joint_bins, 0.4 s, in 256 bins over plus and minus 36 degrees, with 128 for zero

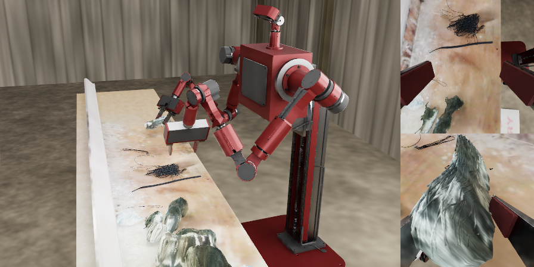R joints 96 -68 -33 -106 52 110 -55, 347 -603 72, 60 26 -76, 39 -92 -1, 62. L joints -129 -92 122 -113 -51 118 25, 463 152 205, -1 -50 -87, -100 3 -1, 92. Camera 942 1678 855, -32 -88 -34, -94 34 0

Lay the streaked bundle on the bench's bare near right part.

127 128 131 126 127 128 127 57 128 128 128 128 128 128 128 254
